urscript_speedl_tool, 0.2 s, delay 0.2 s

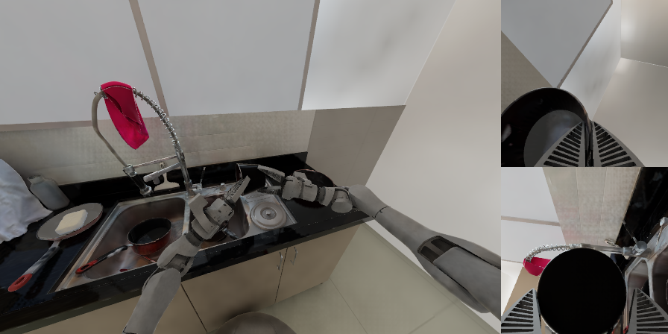R 35 354 509, -96 -11 26, -7 99 15, 119. L -18 313 446, 63 -44 64, 47 -44 -77, 6. Base. Camera 559, 0 50 87, 100 0 0

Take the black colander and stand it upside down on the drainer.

speedl(in_tool([0.000, 0.000, 0.000, 0.00, 0.00, 0.00]), a=5) # right
rq_move(15) # right
speedl(in_tool([0.000, 0.000, 0.000, 0.00, 0.00, 0.00]), a=5) # left
rq_move(255) # left
set_base([0.000, 0.000, 0.00])
